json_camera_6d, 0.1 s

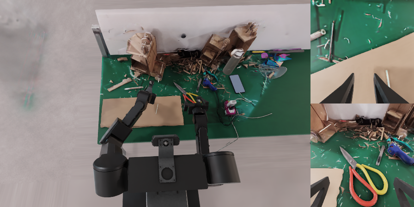R 246 -21 1126, -4 -68 73, 100 -6 1, 100. L -33 -39 1185, 18 0 98, 94 30 -17, 30. Camera 1130, 0 -42 -91
{"right": {"position": [0.246, -0.021, 1.126], "rotation": [-0.039, -0.734, -0.679, 0.998, -0.059, 0.007], "gripper": 0.100}, "left": {"position": [-0.033, -0.039, 1.185], "rotation": [0.296, -0.954, -0.051, 0.938, 0.301, -0.173], "gripper": 0.030}}

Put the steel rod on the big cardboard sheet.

{"right": {"position": [0.246, -0.021, 1.126], "rotation": [-0.039, -0.734, -0.679, 0.998, -0.059, 0.007], "gripper": 0.099}, "left": {"position": [-0.080, -0.072, 1.206], "rotation": [0.355, -0.935, -0.006, 0.923, 0.352, -0.158], "gripper": 0.035}}
